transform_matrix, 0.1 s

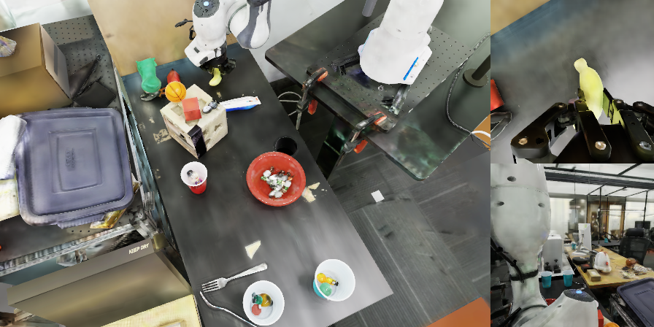R 279 -433 45, -14 -16 -98, -66 75 -2, 26. Camera 766 242 945, -31 -34 -89, -74 68 0
matrix: -0.734 -0.664 -0.144 0.279 -0.645 0.748 -0.156 -0.433 0.211 -0.022 -0.977 0.045; gripper: 0.026

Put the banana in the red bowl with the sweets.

matrix: -0.735 -0.659 -0.161 0.274 -0.644 0.752 -0.138 -0.421 0.212 0.003 -0.977 0.077; gripper: 0.000
